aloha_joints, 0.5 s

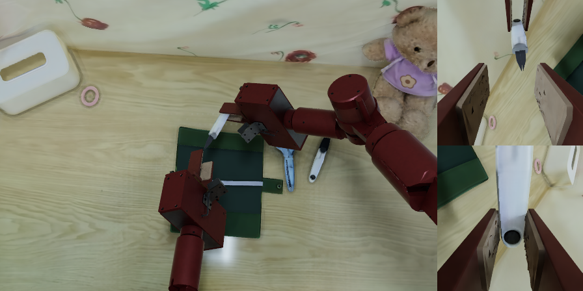R joints 19 104 106 39 -126 -37 -6, 537 44 143, 18 76 -63, 36 55 76, 16. L joints 51 110 133 93 -135 70 17, 425 85 184, 89 0 -45, -38 -52 -76, 30. Camera 281 37 1106, 19 2 -98, 11 -99 0
[0.885, 1.917, 2.317, 1.619, -2.353, 1.221, 0.296, 0.41, 0.330, 1.812, 1.847, 0.686, -2.198, -0.646, -0.111, 0.21]

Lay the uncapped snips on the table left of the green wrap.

[0.705, 1.878, 2.344, 1.401, -2.451, 1.154, 0.123, 0.39, 0.330, 1.812, 1.847, 0.686, -2.198, -0.646, -0.111, 0.00]
